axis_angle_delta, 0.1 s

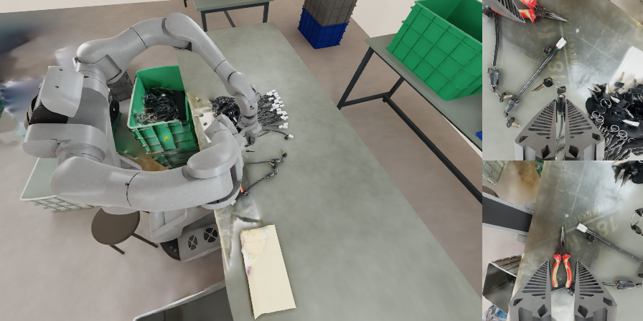R 389 -78 47, 0 0 -100, 96 27 0, 62. L 543 91 64, 12 7 -99, -48 88 1, 18. Camera 302 -506 949, 15 49 -86, 96 -29 1

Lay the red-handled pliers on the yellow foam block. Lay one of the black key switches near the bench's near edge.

right position: -0.1 -0.2 -1.5; rotation: -0.08 -0.07 0.99 0.8; gripper: 6.3
left position: 0.0 0.0 0.0; gripper: 0.0
